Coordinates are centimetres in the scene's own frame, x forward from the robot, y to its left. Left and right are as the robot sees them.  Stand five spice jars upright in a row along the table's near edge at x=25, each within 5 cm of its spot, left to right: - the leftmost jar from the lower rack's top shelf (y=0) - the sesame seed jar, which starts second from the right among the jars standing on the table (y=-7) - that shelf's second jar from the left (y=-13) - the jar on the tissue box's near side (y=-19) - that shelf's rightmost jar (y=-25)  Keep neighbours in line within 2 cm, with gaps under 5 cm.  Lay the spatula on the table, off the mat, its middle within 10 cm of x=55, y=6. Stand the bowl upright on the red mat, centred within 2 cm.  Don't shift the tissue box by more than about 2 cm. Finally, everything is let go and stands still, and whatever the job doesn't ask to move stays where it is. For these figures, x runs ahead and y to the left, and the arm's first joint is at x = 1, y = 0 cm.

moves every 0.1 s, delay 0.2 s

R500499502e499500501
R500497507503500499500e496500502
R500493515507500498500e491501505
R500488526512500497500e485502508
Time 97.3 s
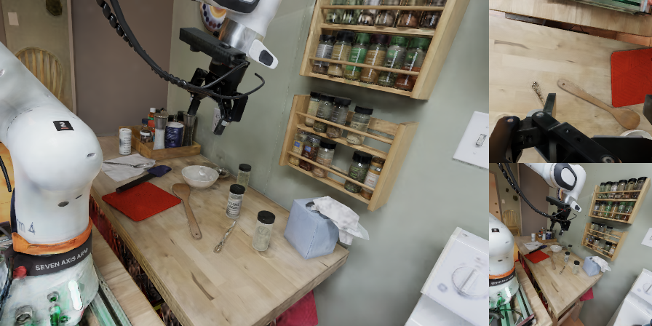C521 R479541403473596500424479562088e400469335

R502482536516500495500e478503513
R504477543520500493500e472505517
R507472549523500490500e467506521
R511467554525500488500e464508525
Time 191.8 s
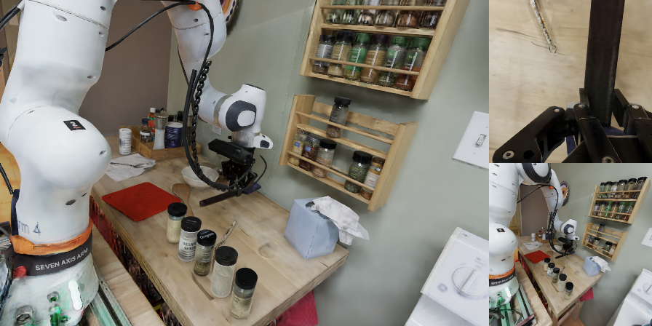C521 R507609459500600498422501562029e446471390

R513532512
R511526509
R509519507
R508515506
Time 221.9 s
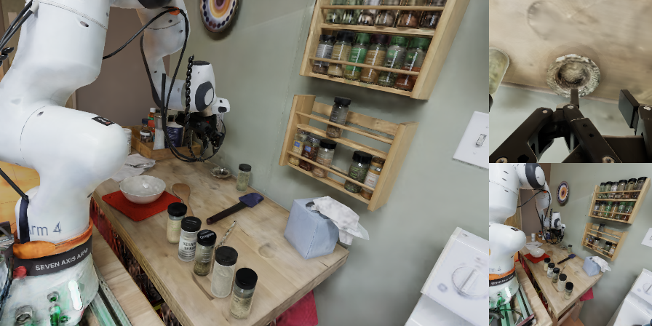C521 R478592514519593530418498557050e433473401

R501499491496499499506
R502500495497499498500
R503500497497499498500
R503500497497499498500
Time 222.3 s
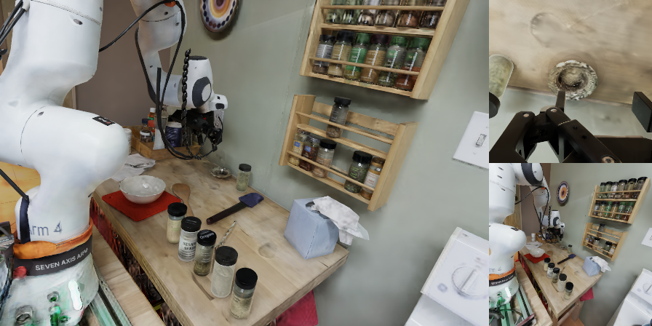C521 R476590510518594530418497557070e432470397

R503499498497499498500
R502499498
R502498500
R501498502
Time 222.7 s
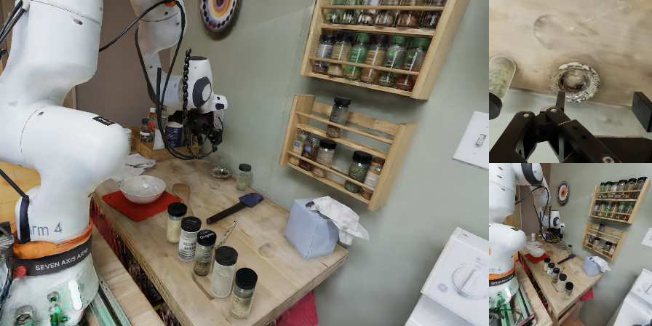C521 R476590509519594529417499556070e432470397

R501498503
R501499503
R501500502
R501501501
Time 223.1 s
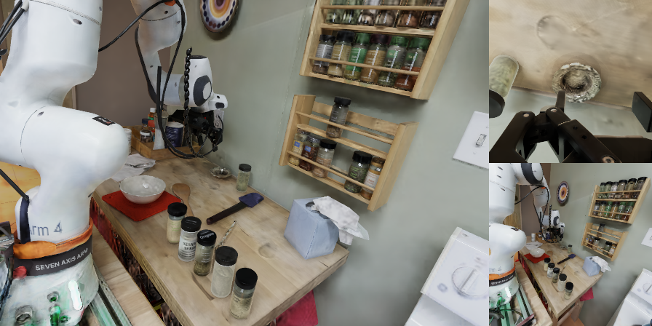C521 R476590509519594528417500556070e432470396

R500502501
R500502501
R500502501
R500502501
R501502501
R501502501
R501502501
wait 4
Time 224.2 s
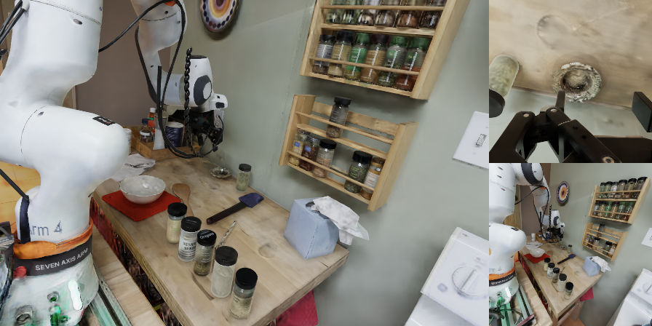C521 R476590509520594528417501556070e432470397

hold
hold
hold
hold
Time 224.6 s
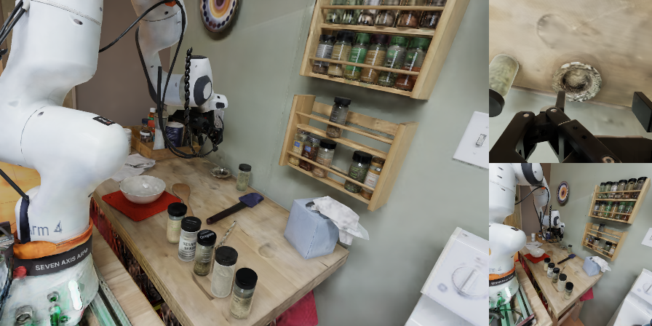C521 R476590509520594528417501556070e432470397

hold
hold
hold
hold
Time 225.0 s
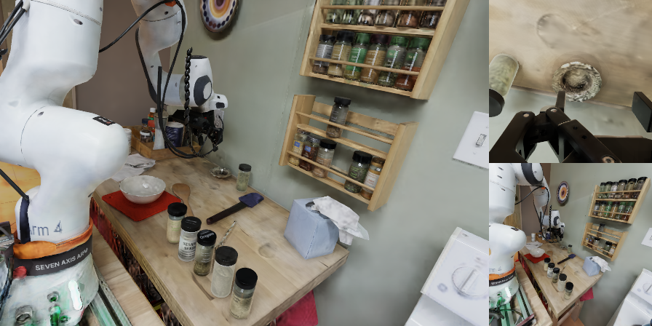C521 R476590509520594528417501556070e432470397

hold
hold
hold
hold
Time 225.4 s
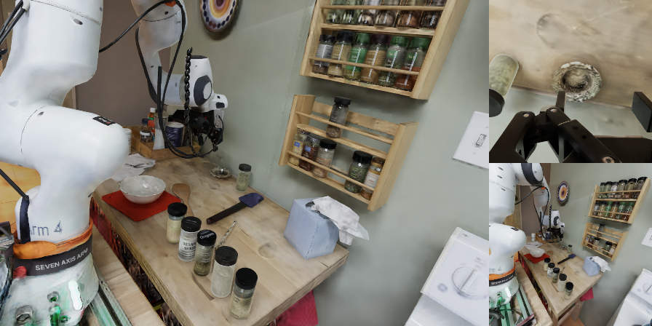C521 R476590509520594528417501556070e432470397

done
